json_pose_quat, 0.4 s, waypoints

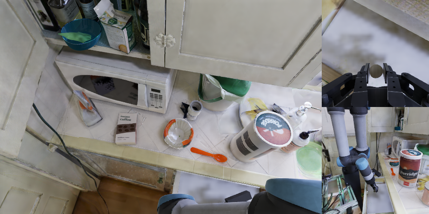R 126 -290 -86, 34 2 -94, 7 -100 0, 25. Camera 145 3 883, 46 -13 -88, -26 -97 0
{"arm": {"position": [0.126, -0.290, -0.086], "rotation": [0.006, -0.984, -0.035, -0.175], "gripper": 0.025}}

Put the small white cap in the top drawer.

{"arm": {"position": [0.129, -0.290, -0.112], "gripper": 0.000}}
